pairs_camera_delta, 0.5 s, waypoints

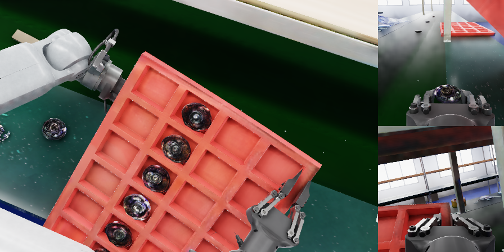R 192 87 830, 58 -71 40, 79 60 -8, 19. L -11 4 1067, 85 50 18, -40 82 -41, 52. Camera 984, 0 -45 -90

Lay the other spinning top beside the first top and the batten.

R: grip=-19 | L: position x=-54 y=-17 z=+4 rotation rx=+0.4 ry=-0.4 rz=-1.0 grip=-41
